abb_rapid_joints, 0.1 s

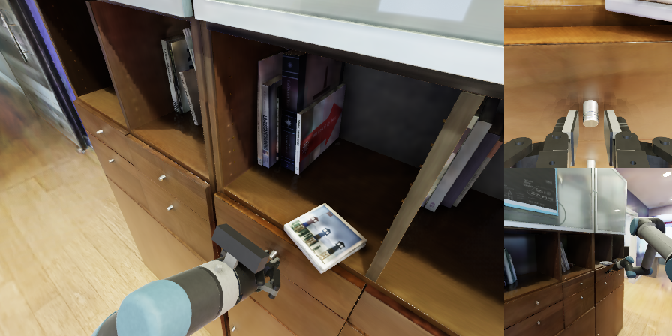R joints -226 -28 95 -201 -54 -31, 714 -340 -67, 82 0 -58, 0 -100 0, 20. Camera 458 -510 430, 59 49 -64, 64 -77 0
MoveAbsJ [-226.1,-28.2,94.9,-201.1,-54.1,-30.6], vmax, fine, tool0;
g_MoveTo 19.6;

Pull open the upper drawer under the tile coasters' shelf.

MoveAbsJ [-226.1,-28.2,94.9,-201.2,-54.0,-30.5], vmax, fine, tool0;
g_MoveTo 12.5;
